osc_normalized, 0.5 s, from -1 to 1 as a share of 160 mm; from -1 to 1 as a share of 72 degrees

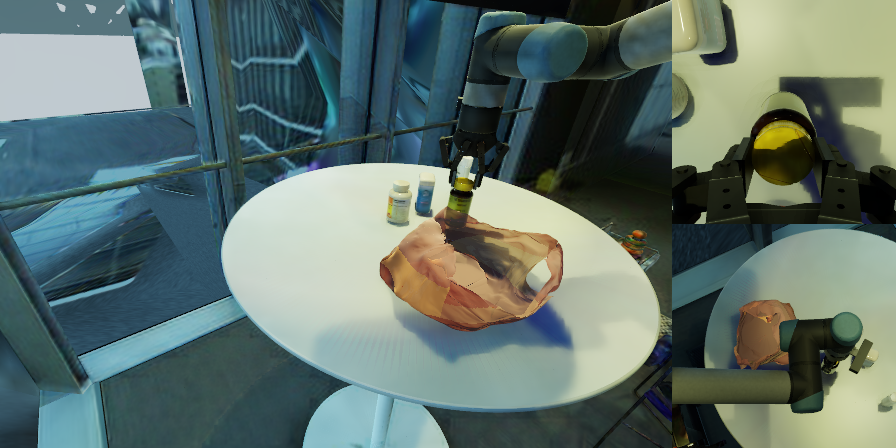R 661 -151 132, 0 0 -100, -83 -56 0, 37. Camera 307 477 393, 68 -53 -50, -61 -80 2

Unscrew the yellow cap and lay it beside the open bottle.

[0.555, -0.512, 0.035, 0.000, 0.000, -0.146, 1.00]
